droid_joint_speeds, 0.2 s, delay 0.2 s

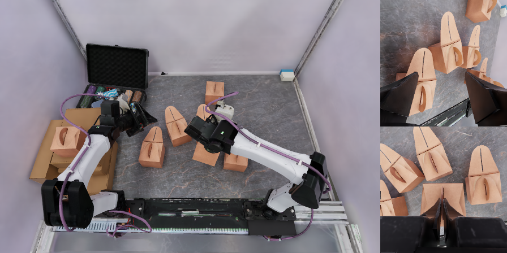R joints 59 88 82 -64 42 71, 242 -71 214, 70 -12 -70, -28 -95 -12, 4. L joints -4 71 48 -19 23 -35, 321 199 168, 65 -44 -62, 11 -75 65, 84. Camera -139 -8 952, 50 3 -87, 2 -100 -2

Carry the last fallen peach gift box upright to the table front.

[0.52, -0.10, -0.53, 0.12, 0.43, 0.19, 1.00, 0.00, 0.00, 0.00, 0.00, 0.00, 0.00, 0.00]
